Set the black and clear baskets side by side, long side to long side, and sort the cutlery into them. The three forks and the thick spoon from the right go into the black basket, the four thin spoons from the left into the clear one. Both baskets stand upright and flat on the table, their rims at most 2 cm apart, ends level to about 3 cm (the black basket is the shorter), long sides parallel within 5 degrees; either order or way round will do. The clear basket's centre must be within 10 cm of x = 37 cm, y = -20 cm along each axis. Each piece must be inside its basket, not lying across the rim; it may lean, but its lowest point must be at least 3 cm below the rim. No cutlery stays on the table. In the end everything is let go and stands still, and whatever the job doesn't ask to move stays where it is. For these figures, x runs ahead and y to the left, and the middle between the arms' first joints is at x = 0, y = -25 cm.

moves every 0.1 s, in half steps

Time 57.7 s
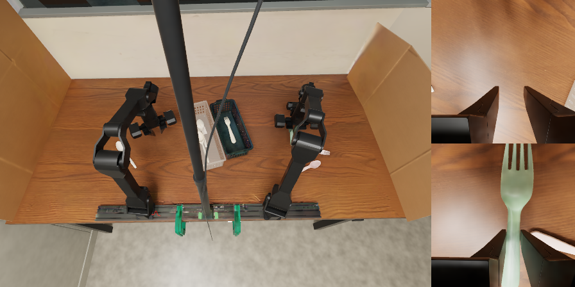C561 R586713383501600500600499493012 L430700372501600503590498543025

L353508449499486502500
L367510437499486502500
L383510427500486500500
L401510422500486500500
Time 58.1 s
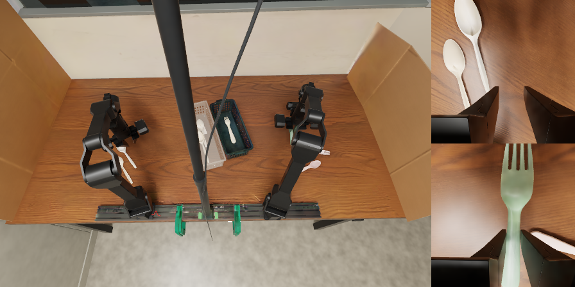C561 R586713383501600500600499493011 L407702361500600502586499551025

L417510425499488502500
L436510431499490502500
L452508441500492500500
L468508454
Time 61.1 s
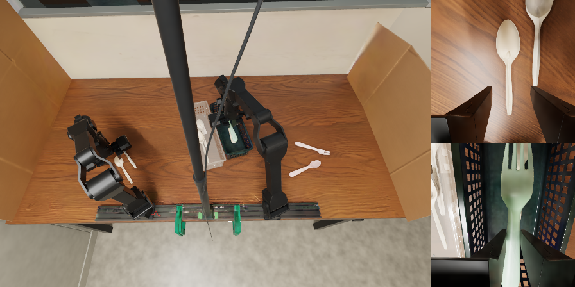C561 R514701382501600500596499527011 L391707344499600503581499559037

R501530503 L503530497
R502530501 L503530497500496500500
R500530500 L503530497
R501528503 L504528495
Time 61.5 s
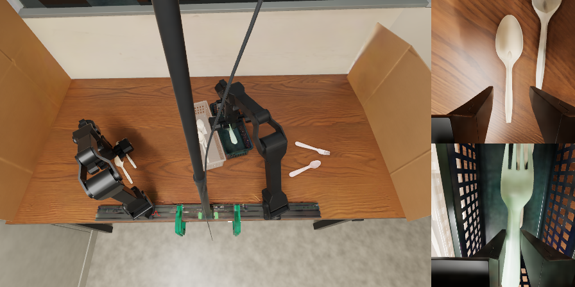C561 R514707382501600500596499527011 L391712343499600503579499561036

R502522501 L501522496
R500520500 L501520496500498500500
R500520500 L503520499
R499520502 L503520499
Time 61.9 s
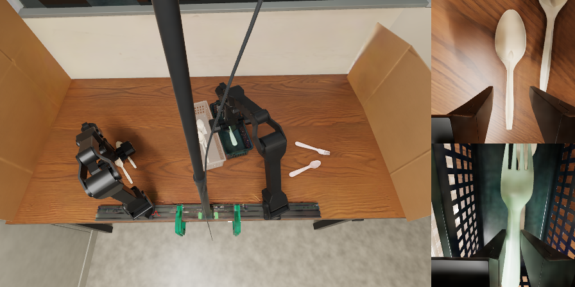C561 R514711382501600500596499527011 L392717342499600503579499561036

R502518501 L501518498
R502516501 L501516498
R500514500 L501516496
R500514500 L503514497
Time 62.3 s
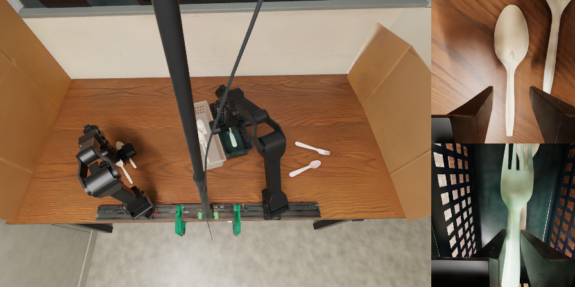C561 R514714382501600500596499527011 L392720342499600503579499561036

R500512500 L501512498
R500510500 L501510498500498500500
R500510500 L501510498
R500510500 L503510499
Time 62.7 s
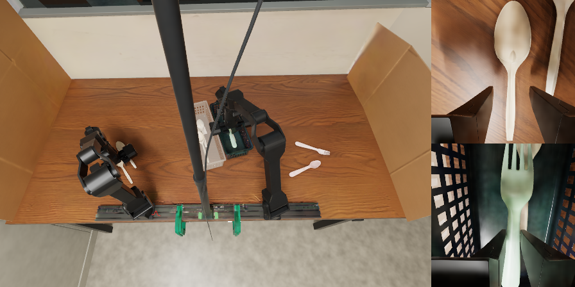C561 R514716382501600500596499527011 L392721342499600503579499562036

R500510500 L503510499
R500510500 L501510498
R502510501 L500510500
R502510501 L500510500
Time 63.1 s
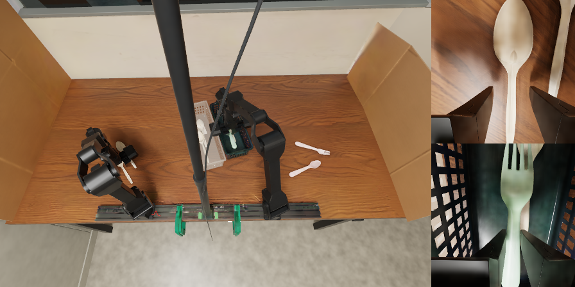C561 R514718382501600500596499527011 L392724342499600503579499562036

R500510500 L501510498
R500510500 L501510496
R500510500 L501510498
R500508500 L500506500
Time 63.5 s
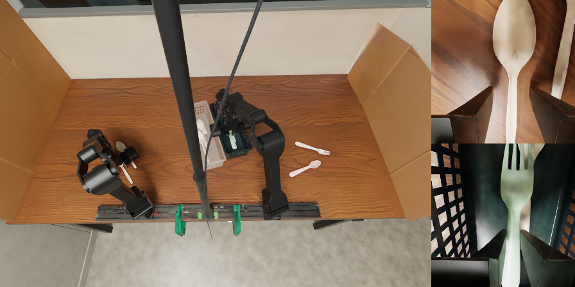C561 R515720382501600500596499527011 L392725341499600503579499562036

hold
hold
hold
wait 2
R500498500502500501514 L501502498500500500464
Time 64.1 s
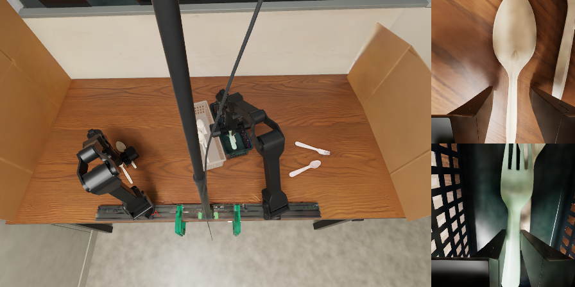C561 R515720382501600500596499527011 L392725341499600503579499562036

R500500500500500500514 L500500500500498500464
R500500500500500500514 L500500500498498499479
L499498502500500500493
L500500500500500500493
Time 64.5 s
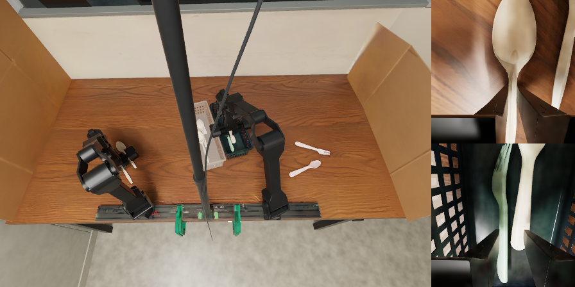C561 R515720382501600500596499527024 L392726341499600502578499562007

L501500498500500500493
L500500500
R500492500
R501482498
R499472502
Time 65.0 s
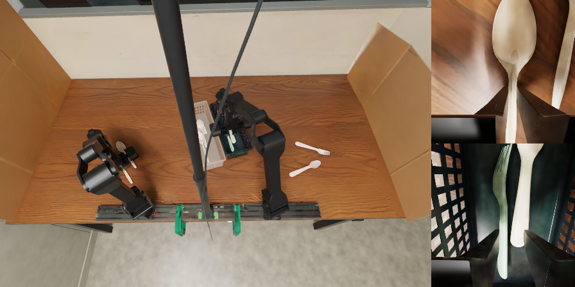C561 R515718382501600500596499527024 L392726341499600503578499562007

R500472500
R502472501 L500488500
R503474499 L502476501
R503474499 L502472501
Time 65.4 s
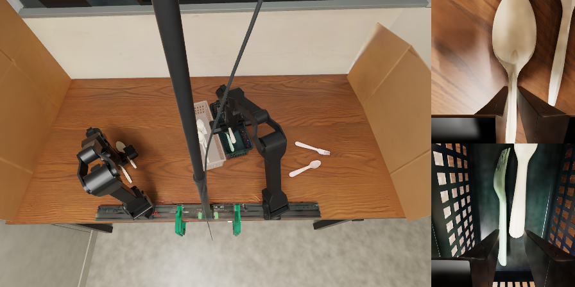C561 R515713382501600500596499527024 L392723341499600503578499562007

R505474497 L502472501
R507474498 L504472501
R507472498 L506470502
R507474498 L506472502
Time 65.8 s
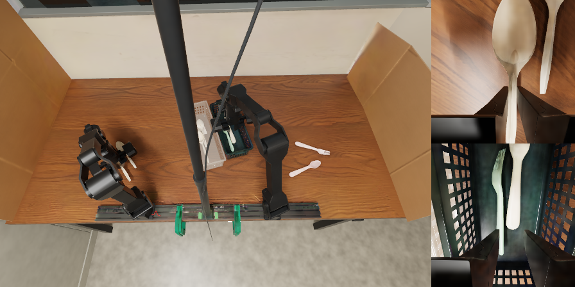C561 R516708382501600500596499527024 L393717341499600502578499562007

R507476498 L508474502
R509476497 L510474503
R510476495 L511474506
R505484497 L505486504
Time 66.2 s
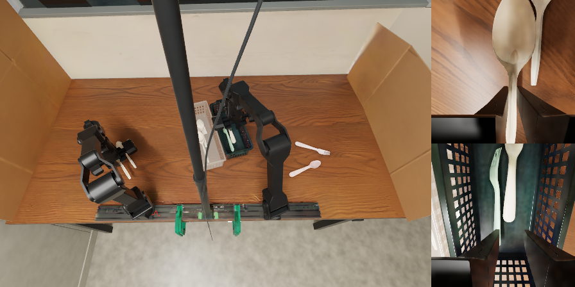C561 R518703381501600500596499527024 L395712342499600502578499562007

R500494500 L501494503
hold
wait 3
R508500502500504500500
R530500505500512500500
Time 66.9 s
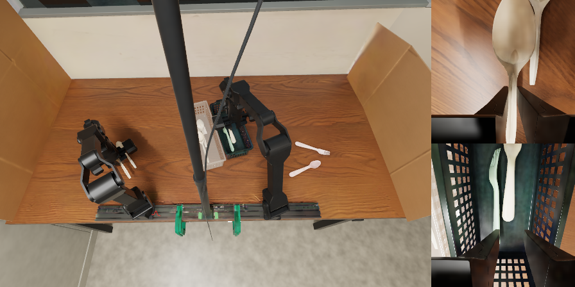C561 R519703381501600500597499525024 L395712342499600503578499562007

R563502507500524500500
R593504504500534500500
R615502501499544502500
R633504492499552502500
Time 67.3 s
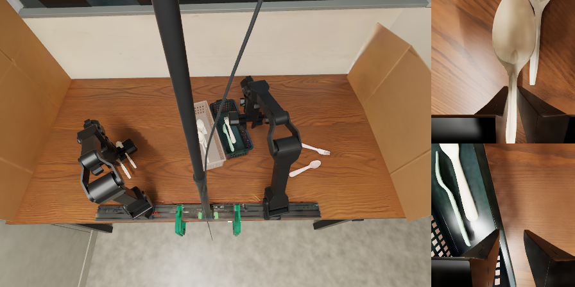C561 R538703382501600500600499500024 L395712342499600503578499562007

R646504477500560500500
R651506462500564500500
R649508447500566500500
R641510432500566500500
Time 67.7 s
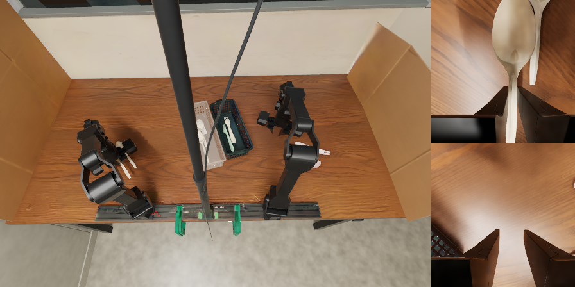C561 R568704373501600499590499457024 L395712342499600503578499562007

R630512420500566500500
R616512413500566500500
R598514409500562500500
R579512412502556501500
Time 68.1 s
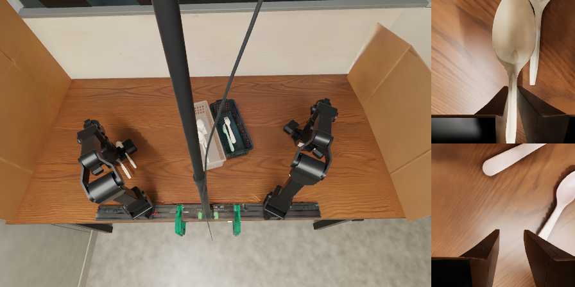C561 R588706358501600499566499425024 L395712342499600503578499562007

R562512419500548500500
R545510430500540500500
R529508448500528500500
R516504469500518500500
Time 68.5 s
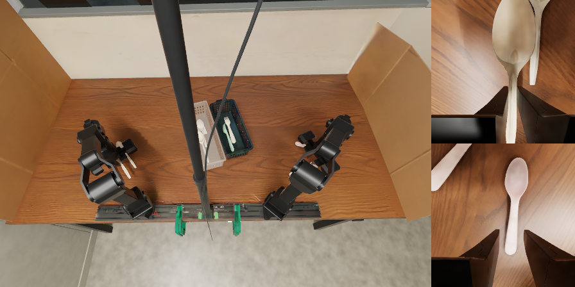C561 R598708344500600499541499409024 L395712342499600503578499562007

R506502489500506500500
hold
hold
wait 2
L503500505
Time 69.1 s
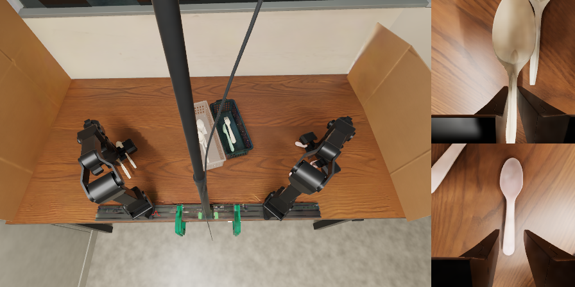C561 R599708343500600499540499408024 L395712342499600502578499562007

L508492521501504498493
L520486544501506498493
L532478565503510499493
L549474583502512501493
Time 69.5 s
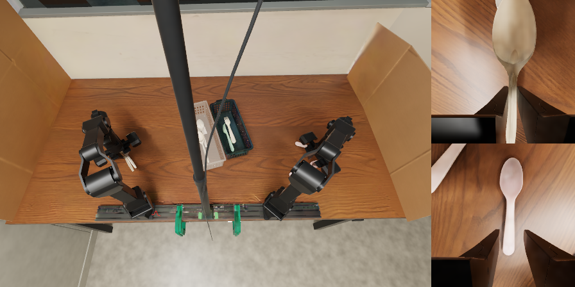C561 R599708343500600499540499408024 L400709352499600503582499558007

L568472595500514500493
L590472600501516498493
L611472598501516498493
L633474591501518498493
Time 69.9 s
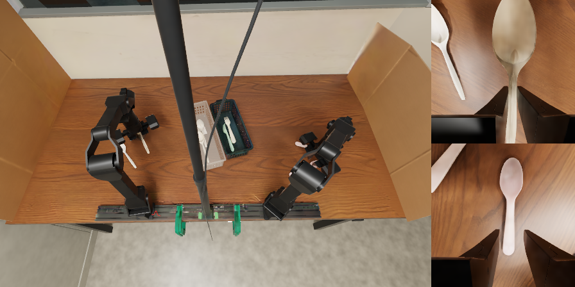C561 R599708343500600499540499408024 L419704371500600502588498548007

L652476578501518498493
L665478561501518498493
L671482542501518498493
L669488522500516500493
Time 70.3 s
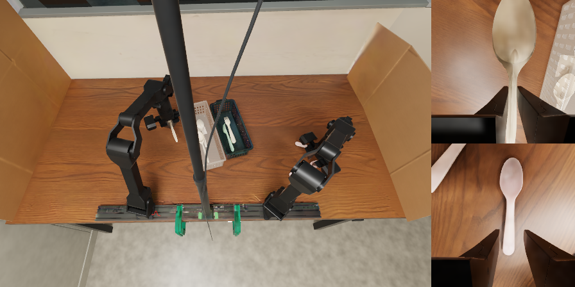C561 R599708343500600499540499408024 L452700382501600502593498536007

L658492504500514500493
L640494490500512500493
L615496482500510500493
L585498483500508500493
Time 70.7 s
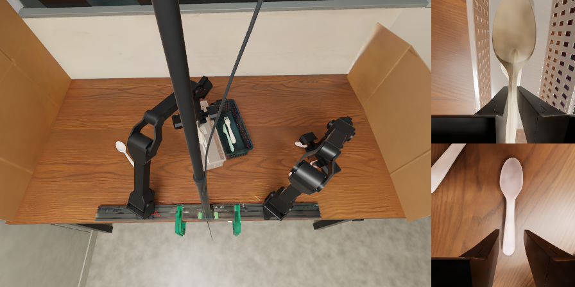C561 R599708343500600499540499408024 L479699380501600502596498528007

L550500489
L518500495
L504500499
hold
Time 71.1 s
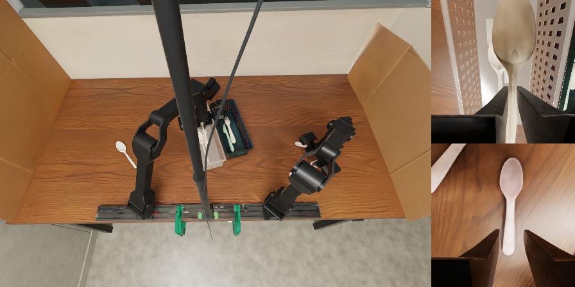C561 R599708343500600499540499408024 L483699379501600502596498527007

hold
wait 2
R498512499500500500512 L500512500
R500522500501500498512 L502524501
R499528497500500500505 L502530501
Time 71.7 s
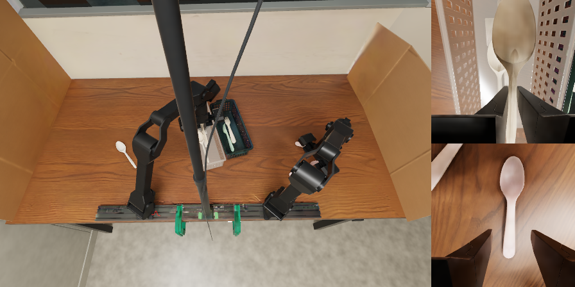C561 R598711343501600499540499408037 L483702379501600502596498527007

R499528497 L499530502
R498526499 L499528502
R500524500 L500526500
R500522500 L502524501
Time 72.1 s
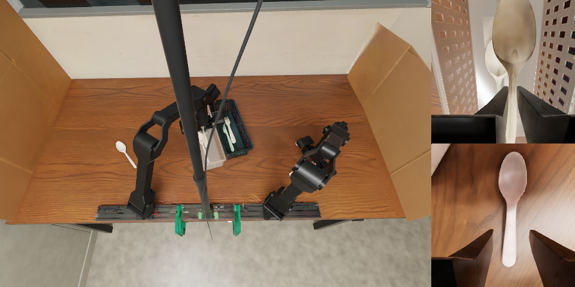C561 R598715342501600499540499408035 L483707379501600502596498527007

R500514500 L500514500
R500512500 L500512500
R500514500 L500516500
R498516499 L502518501
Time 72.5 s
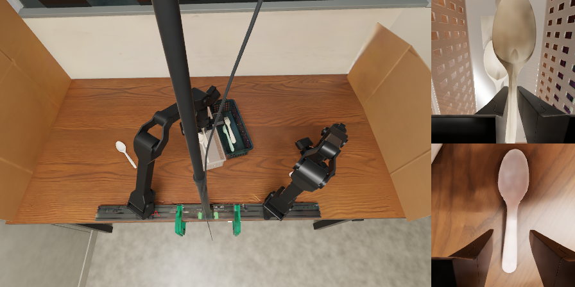C561 R598718342501600499540499408035 L483710380501600502596498527007

R498514499 L500516500
R499514497 L500514500
R501514498 L500512500
R500512500 L500512500
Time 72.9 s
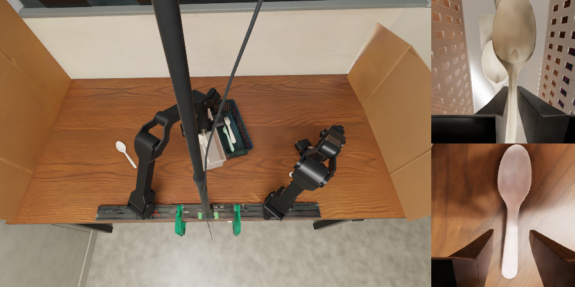C561 R598721342501600499540499408035 L484713380501600502596498527007

R500510500 L500512500
R500508500 L500512500
R500508500 L500510500
R500508500 L500510500
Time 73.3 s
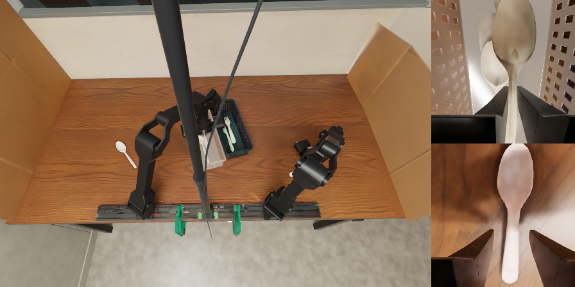C561 R598723342501600499540499408035 L484715380501600502596498527007

R498510499 L500510500
R498510499 L500510500
R501510498 L500510500
R501510498 L500510500
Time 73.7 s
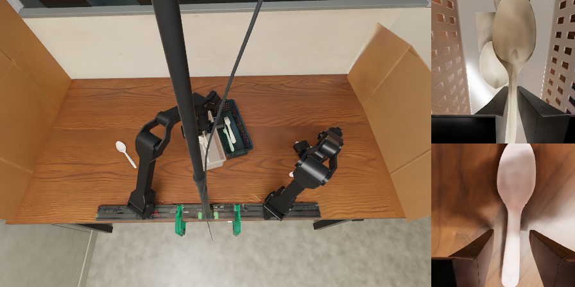C561 R598725342501600499540499408035 L484717380501600502596498527007

R500508500 L500510500
R500508500 L500510500
R500504500 L500506500
hold
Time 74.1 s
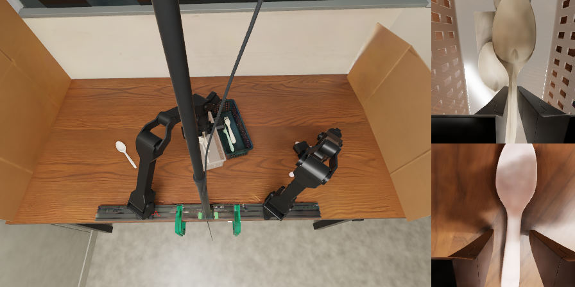C561 R598726342501600499540499408035 L484718380501600502596498527007

hold
hold
R500500500500498500465 L500498500500500500518
R500500500500498500465 L500494500500500500518
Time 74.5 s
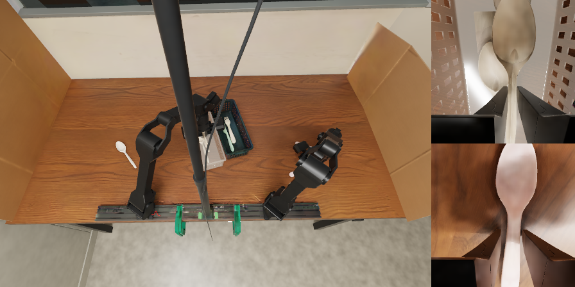C561 R598726342501600499540499408016 L484718380501600502596498527018

R500500500500500500479 L500484500500500500517
R500500500500500500489 L500476500
R500500500500500500489 L500470500
R500500500500500500489 L500470500
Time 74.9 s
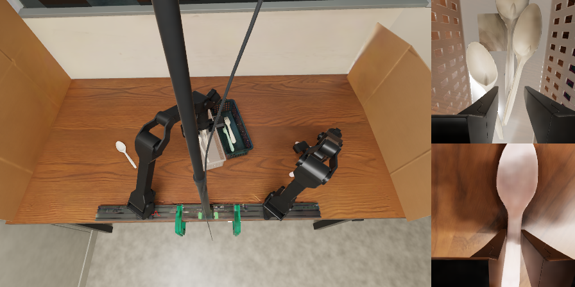C561 R598726342501600499540499408012 L484714380501600502596498527025

R500490500 L498470499
R500478500 L496470499
R498472499 L496468499
R498476499 L496472499
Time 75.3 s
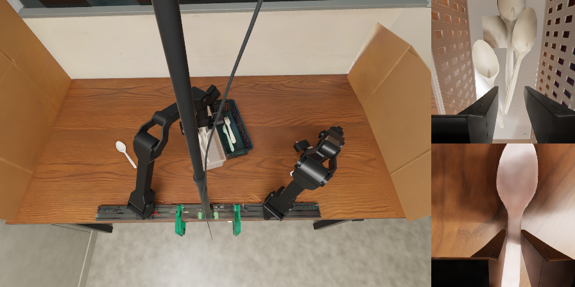C561 R598722342500600499540499409012 L483708379501600502596498528025

R497476501 L496474499
R496474501 L494472500
R495476503 L494472500
R493476502 L492472498
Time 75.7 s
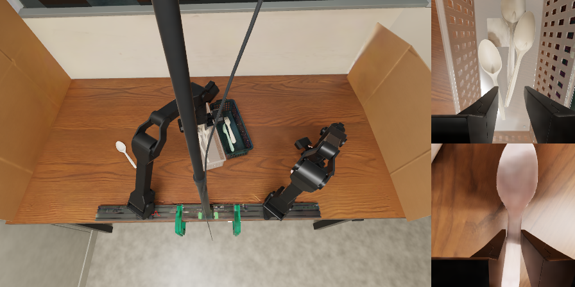C561 R597717343501600499541499409012 L482703379501600502596498528025

R492474504 L490472497
R491474503 L489470496
R492478504 L490474499
R496488501 L496486501
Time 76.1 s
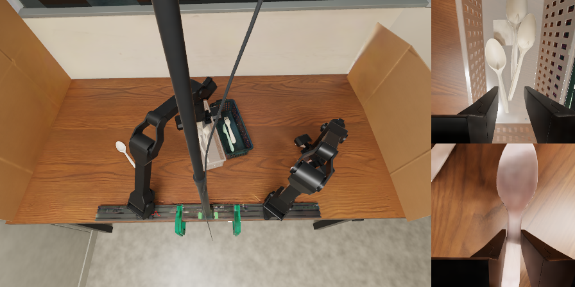C561 R595713343501600499541499409012 L480698379501600502596498528025

R498496499 L500494500
hold
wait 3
L490502505
L464504514500496500500
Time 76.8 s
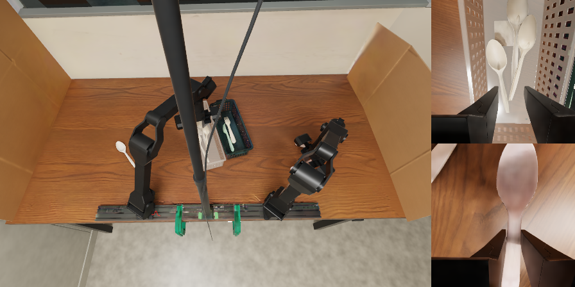C561 R595712343501600499541499409012 L479698379501600502596498528025

L429508526500492500500
L395514532500488500500
L366516531500484500500
L344520522500482500500
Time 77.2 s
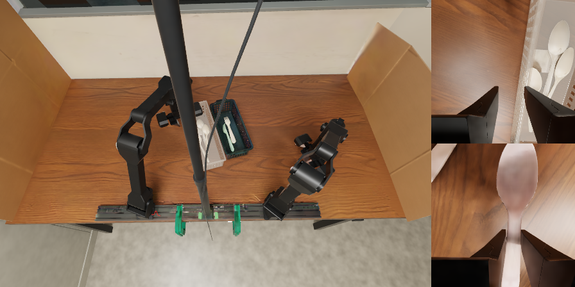C561 R595712343501600499541499409012 L456700385501600502593498537025

L327522508500480500500
L321524489500480500500
L323526469499478502500
L333526451501478503500
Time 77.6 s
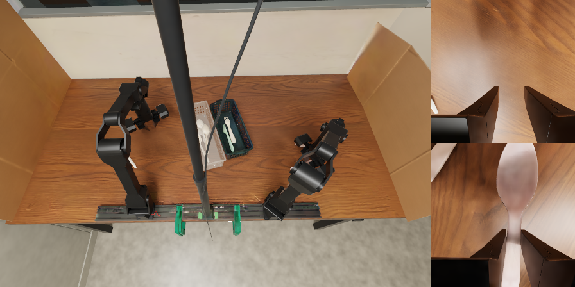C561 R595712343501600499541499409012 L421705382501600502586498551025

L348526437499480502500
L367524430500482500500
L390524429500484500500
L416520435500486500500
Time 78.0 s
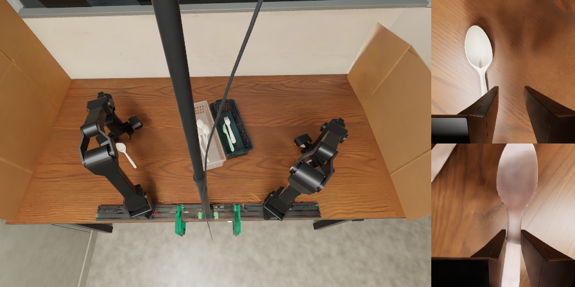C561 R595712343501600499541499409012 L397709370500600502580499561025

L443514448500490500500
L466506468499494502500
L489502488
hold
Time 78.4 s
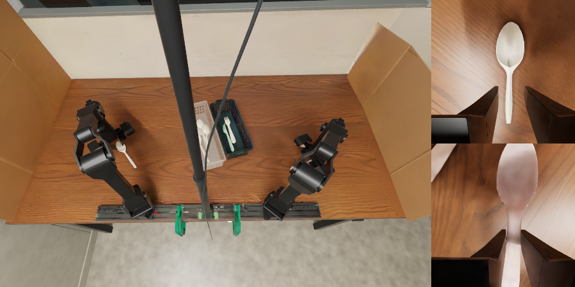C561 R595712343501600499541499409012 L389711363500600502577499564025

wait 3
R498498508500496500490
R489492528500486500490
R478484556501472498490
R460478580500458500490
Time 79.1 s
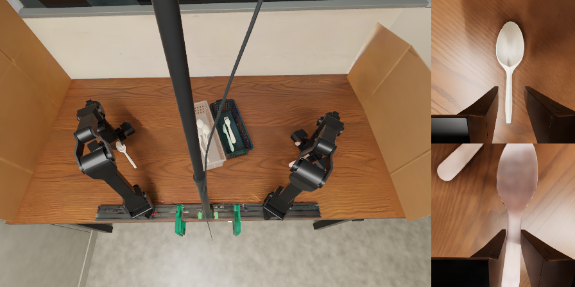C561 R592710351501600499552499414012 L389711363500600502577499564025

R441474599500446500490
R418472612500436500490
R392472615501430498490
R368472611501426498490
